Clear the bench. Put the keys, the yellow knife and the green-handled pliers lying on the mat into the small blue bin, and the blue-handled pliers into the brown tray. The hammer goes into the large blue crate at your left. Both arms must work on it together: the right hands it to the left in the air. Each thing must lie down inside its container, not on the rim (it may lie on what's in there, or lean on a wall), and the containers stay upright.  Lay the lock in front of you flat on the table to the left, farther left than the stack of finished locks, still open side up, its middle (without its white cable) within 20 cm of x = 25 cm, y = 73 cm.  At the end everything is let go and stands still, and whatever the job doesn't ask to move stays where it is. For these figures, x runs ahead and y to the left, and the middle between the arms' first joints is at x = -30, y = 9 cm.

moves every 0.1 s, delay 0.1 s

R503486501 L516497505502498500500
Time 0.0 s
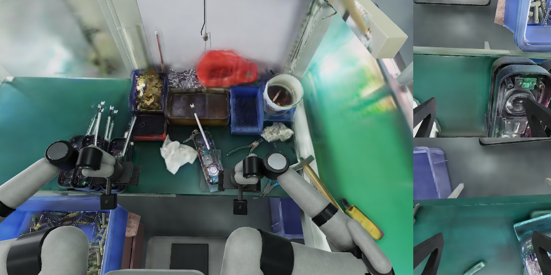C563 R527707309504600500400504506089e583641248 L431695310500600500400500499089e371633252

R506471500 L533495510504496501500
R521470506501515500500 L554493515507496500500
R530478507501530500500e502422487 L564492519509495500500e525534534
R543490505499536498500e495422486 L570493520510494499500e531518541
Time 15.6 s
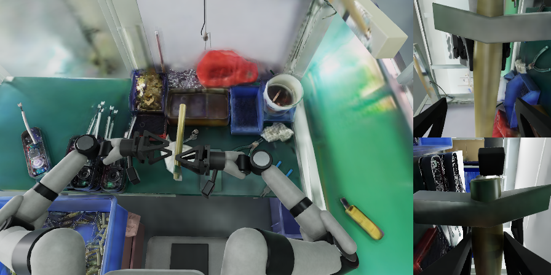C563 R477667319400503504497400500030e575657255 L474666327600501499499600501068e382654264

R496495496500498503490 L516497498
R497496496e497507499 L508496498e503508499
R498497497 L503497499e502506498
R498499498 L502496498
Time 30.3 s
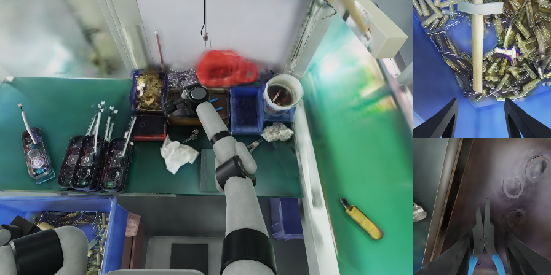C563 R485707389497599513463487592034e519641298 L360710266499600500457500410046e384586232

R501449489498497499500
R503441482496495498500
R500475464494494498489
R499511450494493498489e537495489
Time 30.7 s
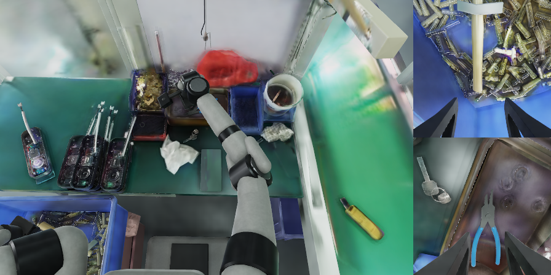C563 R483689383497599510458489590032e528637296 L360710266499600500457500410046e384586232

R500542443492493497494e533501487
R506543453494496497500
R504524472497498499500
R498516479498498500500
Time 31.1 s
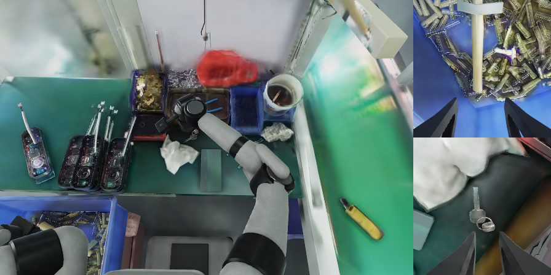C563 R482701364500600502449498586023e539638292 L360710266499600500457500410046e384586232

R499508490e503495499
R499503495e500493500
R503497502
R504497504
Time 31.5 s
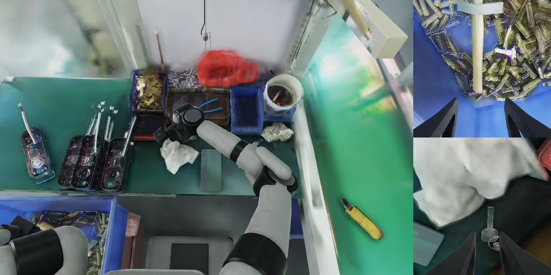C563 R480705358500600500446499584023e541638291 L360710266499600500457500410046e384586232

R502499502
R502500500
hold
hold
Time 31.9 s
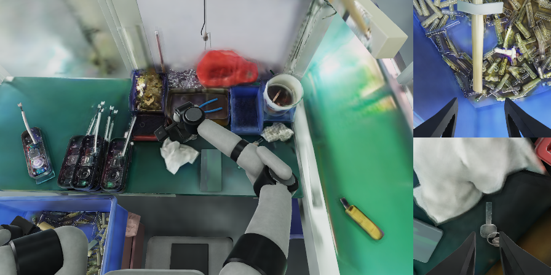C563 R480704359500600501447499585023e541638291 L360710266499600500457500410046e384586232

hold
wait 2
R500513502
R500526504500502500500
R500530502
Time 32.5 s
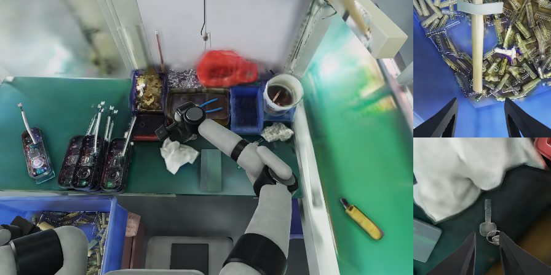C563 R482706361500600501449499586023e541638291 L360710266499600500457500410046e384586232

R495526498
R495516499
R497509500e495498502
R497506499e496495502
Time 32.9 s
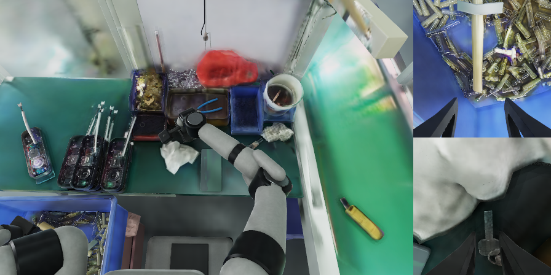C563 R482715361500600501451499587023e539642292 L360710266499600500457500410046e384586232

R497504499
R496503500
R497505499
R497505498
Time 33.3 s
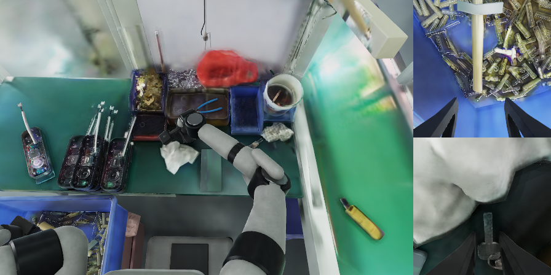C563 R482716361500600501451499587023e538641292 L360710266499600500457500410047e384586232

R497505498
R497505498499499501495
R497505498499499501495
R497505498500499500490
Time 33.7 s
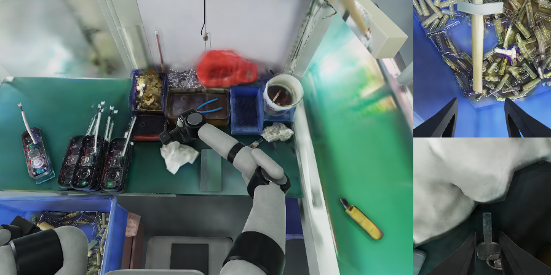C563 R482716362500600501451499587021e538641292 L360710266499600500457500410046e384586232

R497505497500499500490
R498504496499499500492
R499503496499499500494
R499502496500499500495
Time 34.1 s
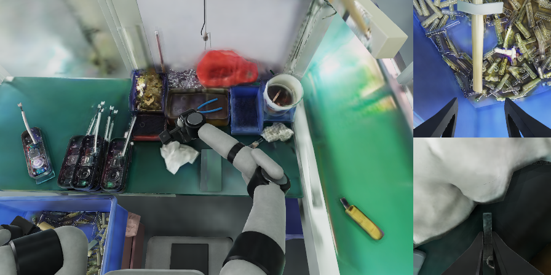C563 R482716361500600501451499587008e538641292 L360710266499600500457500410046e384586232

R500503497500499500495
R499502497499499500495e496499501
R500502498499499500495e496499501
R499501498500499500495
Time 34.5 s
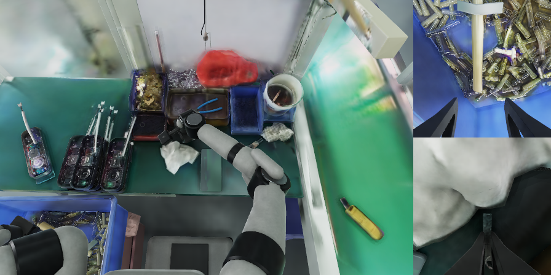C563 R481716361499600501450499587006e538641292 L360710266499600500457500410047e384586232

R500491499500500500505
R499480499
R501469500
R502462503
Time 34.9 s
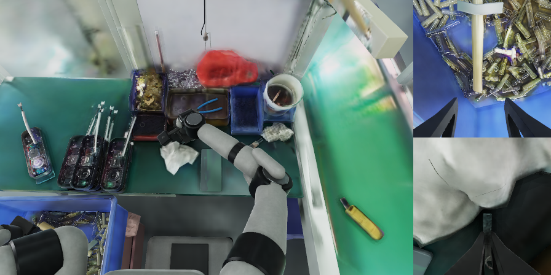C563 R481713359499600500449500586006e539639292 L360710266499600500457500410046e384586232

R502468504
R502477504
R502488501e499486501
R502494501e499489501
